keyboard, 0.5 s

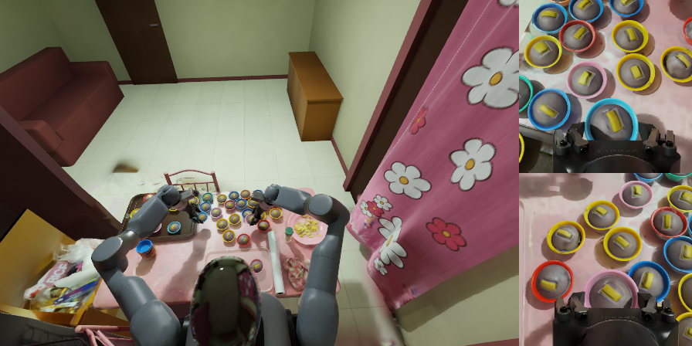R -66 1126 657, -42 91 4, 11 1 99, 70. L -360 1122 670, 32 94 12, 35 0 -94, 74. Camera 1206, -1 74 67, 100 2 0

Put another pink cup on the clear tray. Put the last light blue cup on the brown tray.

R> a13 f1 s48 x3 L> a49 w23 q4 x2
